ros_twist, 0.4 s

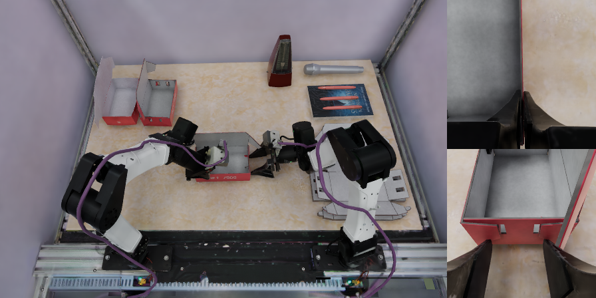R 300 -44 30, -3 98 -20, 100 2 -1, 57. L 249 104 51, -1 -63 -77, -100 0 2, 2. Camera -165 19 969, 49 3 -87, 0 -100 -4

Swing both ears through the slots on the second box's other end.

right_twist: {linear: {x: 0.000, y: 0.000, z: 0.001}, angular: {x: 0.00, y: 0.00, z: 0.00}}
right_gripper: {position: 0.057}
left_twist: {linear: {x: -0.002, y: 0.003, z: -0.001}, angular: {x: 0.00, y: 0.00, z: 0.00}}
left_gripper: {position: 0.000}
